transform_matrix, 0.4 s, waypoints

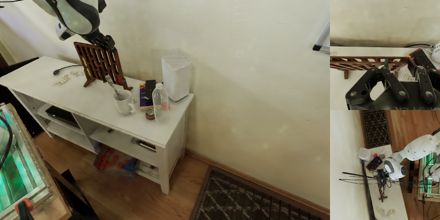R 522 119 254, 56 20 -80, 33 -94 -1, 49. Camera 182 -577 570, 50 52 -70, 69 -72 -4
matrix: 0.759 0.330 0.561 0.522 0.260 -0.944 0.204 0.119 0.597 -0.008 -0.802 0.254; gripper: 0.049

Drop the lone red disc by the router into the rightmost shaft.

matrix: 0.759 0.392 0.520 0.486 0.322 -0.920 0.224 0.118 0.566 -0.003 -0.824 0.299
